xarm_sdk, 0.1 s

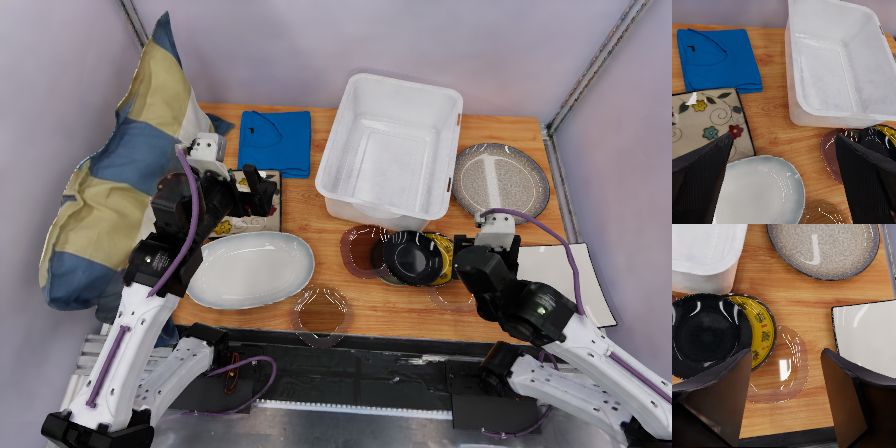R 209 -238 208, 87 -12 -48, -4 -98 17, 63. L 281 217 318, 92 -30 -26, -23 -94 26, 87. Camera -142 33 959, 47 2 -88, 6 -100 1
right.set_servo_cartesian([209.3, -237.7, 208.1, 160.1, -59.5, 15.0])
right.set_gripper_position(616)
left.set_servo_cartesian([280.9, 217.2, 317.8, 135.3, -68.5, 28.7])
left.set_gripper_position(850)

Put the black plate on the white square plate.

right.set_servo_cartesian([202.4, -222.6, 196.8, 143.8, -52.3, 27.9])
right.set_gripper_position(552)
